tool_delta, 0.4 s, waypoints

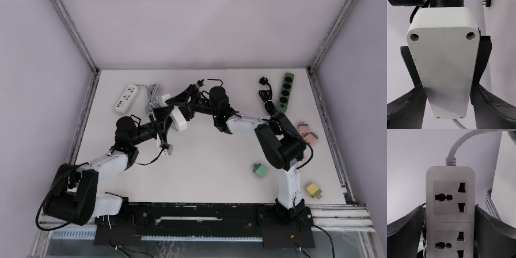R -101 730 515, -95 3 30, 2 100 -4, 57. L -98 729 480, 91 2 42, -1 100 -4, 49. Camera 945, -2 87 49, 100 3 0

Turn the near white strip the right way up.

R500500500500500501464 L500500500500500501457
